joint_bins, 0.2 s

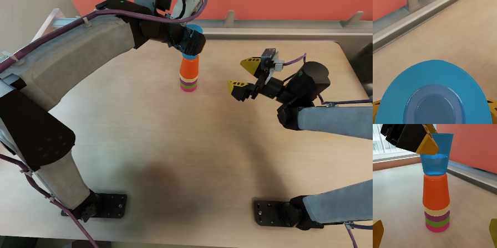R joints 5 102 42 58 -54 0, 406 -141 190, 52 85 -2, 85 -52 -2, 93. L joints -28 118 111 -30 10 8, 501 12 239, 62 -51 -60, -65 -76 -1, 71. Camera 55 5 559, 41 3 -91, 4 -100 -1

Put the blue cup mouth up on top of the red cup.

128 128 128 128 128 128 255 128 128 126 130 128 128 186
